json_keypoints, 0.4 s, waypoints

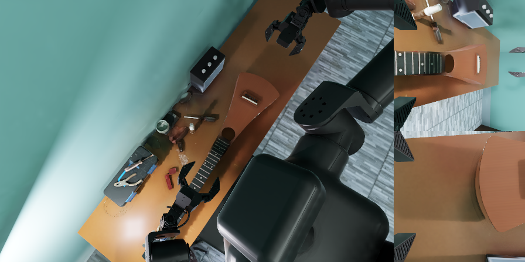R 184 -646 175, 0 0 -100, 100 -8 0, 106. L 178 -38 172, -2 -87 -50, -100 2 0, 101. Camera 192 13 1041, 11 -18 -98, -85 -53 0
{"right": {"points": [184.0, -646.6, 295.4, 121.2, -641.2, 175.5, 246.7, -651.4, 175.4]}, "left": {"points": [180.0, 66.1, 232.3, 117.6, -36.6, 172.5, 238.1, -38.8, 171.9]}}

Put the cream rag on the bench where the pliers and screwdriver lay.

{"right": {"points": [184.2, -646.7, 295.5, 121.5, -641.2, 175.6, 246.6, -651.4, 175.5]}, "left": {"points": [180.6, 76.1, 250.3, 114.8, -26.5, 190.4, 242.2, -28.9, 190.2]}}
